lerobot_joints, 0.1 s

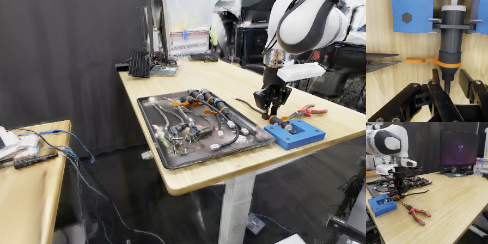R joints -28 18 16 -138 -8 153 13, 477 -92 26, -3 1 -100, 35 94 0, 34. Camera 206 534 346, 66 -58 -48, -67 -74 -3
{"j1.pos": -28.0, "j2.pos": 17.5, "j3.pos": 15.8, "j4.pos": -138.3, "j5.pos": -8.3, "j6.pos": 152.9, "j7.pos": 12.7, "grip.pos": 38}

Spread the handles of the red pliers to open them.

{"j1.pos": -29.1, "j2.pos": 14.2, "j3.pos": 17.2, "j4.pos": -138.5, "j5.pos": -5.7, "j6.pos": 149.8, "j7.pos": 11.3, "grip.pos": 49}
